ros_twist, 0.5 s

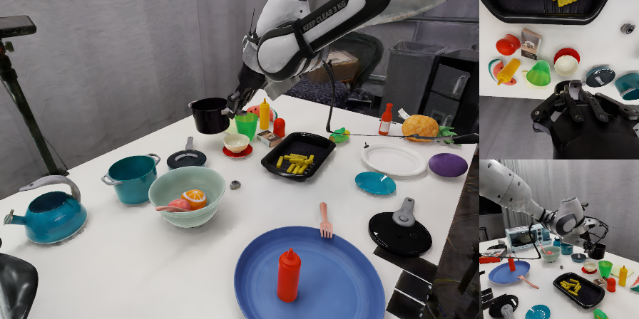R 856 -6 137, 46 7 -89, -14 99 0, 27. Camera 311 588 487, 56 -63 -53, -76 -65 -3

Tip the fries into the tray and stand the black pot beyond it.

twist: {linear: {x: 0.010, y: 0.015, z: -0.032}, angular: {x: -0.01, y: -0.06, z: -0.15}}
gripper: {position: 0.000}
